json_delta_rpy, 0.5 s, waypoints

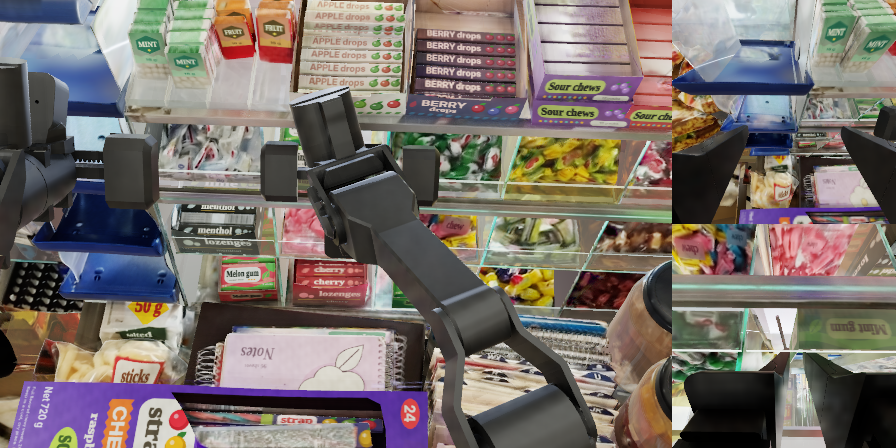R 457 -54 302, 76 1 -64, -1 100 0, 12. L 349 200 437, 76 -3 -64, -2 -100 2, 86. Camera -121 -65 1061, 54 3 -84, 5 -100 0

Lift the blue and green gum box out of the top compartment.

{"right": {"position": {"x": -0.2, "y": 0.2, "z": -1.4}, "rotation": {"roll": -0.2, "pitch": 0.4, "yaw": 0.3}, "grip": 0.00}, "left": {"position": {"x": -0.1, "y": -0.3, "z": 0.7}, "rotation": {"roll": 0.0, "pitch": -0.1, "yaw": 0.0}}}
